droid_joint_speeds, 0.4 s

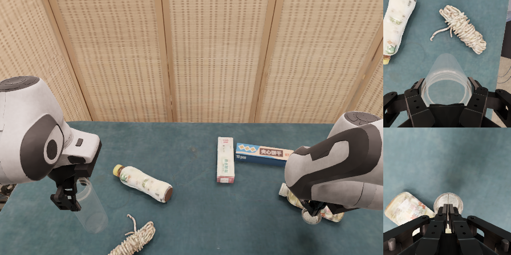R joints -20 -16 16 -168 7 152 110, 330 -290 106, 0 -2 -100, -24 97 -2, 2. L joints 5 -36 9 -166 7 130 52, 309 324 201, 0 0 -100, -100 -2 0, 63. Camera -37 23 750, 73 4 -68, 3 -100 -2

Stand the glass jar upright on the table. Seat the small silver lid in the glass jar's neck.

[0.00, 0.00, 0.00, 0.00, 0.00, 0.00, 0.00, 1.00, -0.16, -0.37, -0.33, 0.14, -0.25, -0.52, -0.26, 0.73]
